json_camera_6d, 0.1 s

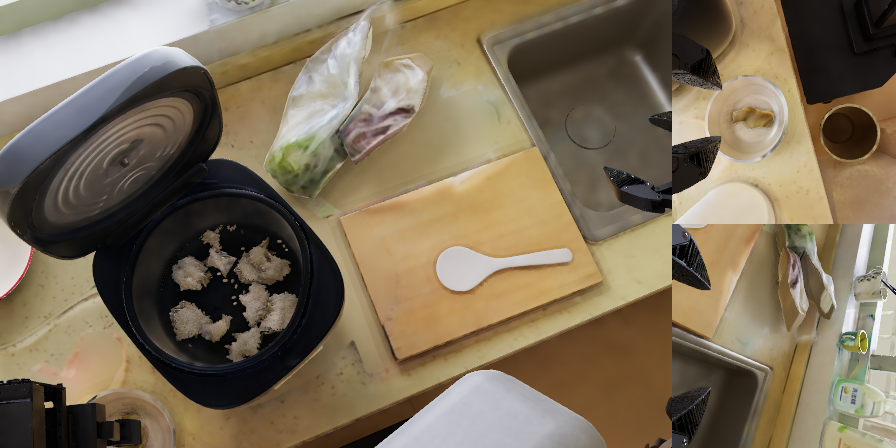R 375 -107 950, -57 -39 72, 70 -69 19, 92. L -278 257 870, 0 31 95, -99 12 -3, 47. Camera 1060, 0 -31 -95
{"right": {"position": [0.375, -0.107, 0.950], "rotation": [-0.421, -0.615, -0.667, 0.704, -0.685, 0.187], "gripper": 0.092}, "left": {"position": [-0.278, 0.257, 0.870], "rotation": [0.124, 0.945, -0.304, -0.992, 0.120, -0.035], "gripper": 0.047}}

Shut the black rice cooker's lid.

{"right": {"position": [0.368, -0.110, 0.950], "rotation": [-0.419, -0.606, -0.676, 0.692, -0.695, 0.194], "gripper": 0.092}, "left": {"position": [-0.278, 0.257, 0.870], "rotation": [0.124, 0.945, -0.304, -0.992, 0.119, -0.035], "gripper": 0.047}}
